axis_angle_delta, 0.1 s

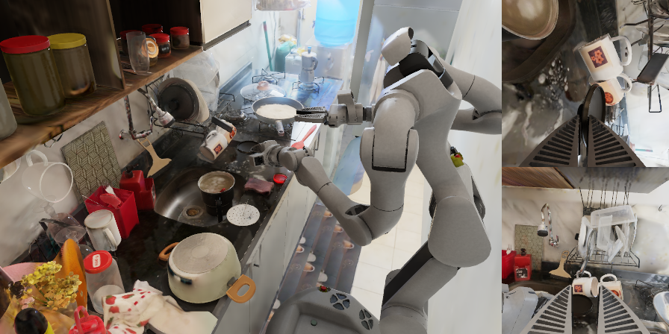R 335 -311 262, 98 13 -14, 14 -99 9, 35. L 494 -236 99, 69 -59 -42, 32 -28 91, 10. Camera 15 1003 934, 30 -77 -56, -93 -37 0

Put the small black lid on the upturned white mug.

right position: 0.0 0.0 0.0; gripper: 3.4
left position: -0.6 5.6 2.9; rotation: 0.00 0.00 1.00 5.0; gripper: 0.5
